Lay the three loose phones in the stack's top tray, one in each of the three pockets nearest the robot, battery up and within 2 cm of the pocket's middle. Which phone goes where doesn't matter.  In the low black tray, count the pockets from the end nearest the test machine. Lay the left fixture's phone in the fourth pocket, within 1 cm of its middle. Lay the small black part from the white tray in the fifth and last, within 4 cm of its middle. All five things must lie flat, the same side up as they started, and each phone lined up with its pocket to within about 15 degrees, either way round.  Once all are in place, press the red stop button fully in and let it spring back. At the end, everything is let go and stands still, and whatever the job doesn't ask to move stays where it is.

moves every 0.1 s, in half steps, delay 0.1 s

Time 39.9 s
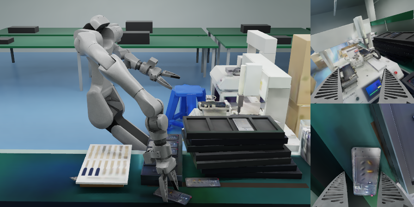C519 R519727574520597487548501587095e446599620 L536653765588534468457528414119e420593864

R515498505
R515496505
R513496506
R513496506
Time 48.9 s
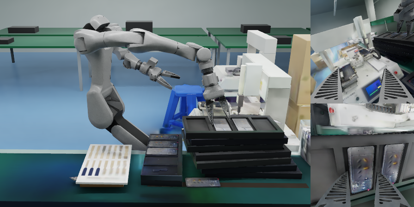C519 R583667645526593474596473500077e479577650 L536653765588534468457528414119e420593864

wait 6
R500482500
R500466500
R489438493501504497500
R475422490505508496500
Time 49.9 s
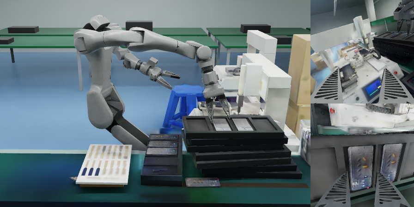C519 R582662645526593474596473500077e477573647 L536653765588534468457528414119e420593864

R433440475512522493500
R400466466517532489500
R381482454519536489500
R381486454521538488500
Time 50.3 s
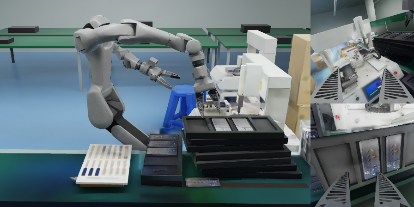C519 R564656640526594479593470480077e465565633 L536653765588534468457528414119e420593864

R381490454521540488505
R378492453521540488505
R383506447524542489507
R388520443526546488505
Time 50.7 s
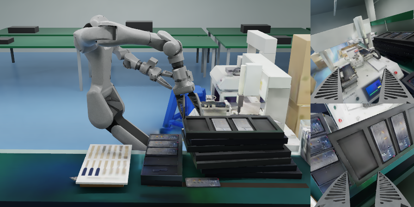C519 R541656632529595486581468451083e444569617 L536653765588534468457528414119e420593864

R408550440527550488506e385582459
R424572438529552487500e392586473
R446606434529552492506
R472616436528552490504
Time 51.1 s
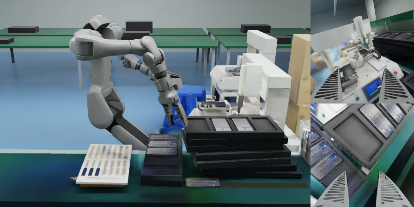C519 R528668621535594494556474421089e425581611 L536653765588534468457528414119e420593864

R505620443526546490505
R521620447523542492500
R536616453520538491500
R540616458520536491500
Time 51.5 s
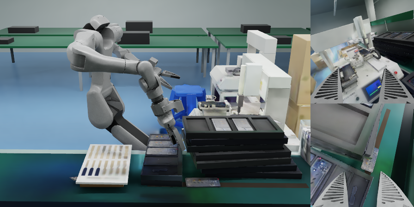C519 R532691611540591498527486405093e421592611 L536653765588534468457528414119e420593864

R541612460520534491500
R538608463519532493500e531568521
R528582473515524495500e527560520
R509574490512518498500
